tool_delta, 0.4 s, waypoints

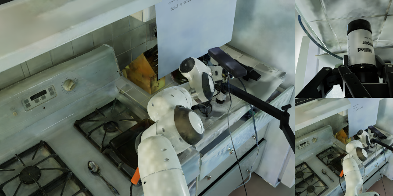R 336 1004 1191, 56 72 42, -60 0 80, 47. Camera 1095, -1 66 75, 100 1 0

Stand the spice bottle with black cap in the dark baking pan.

R485497446500501499460
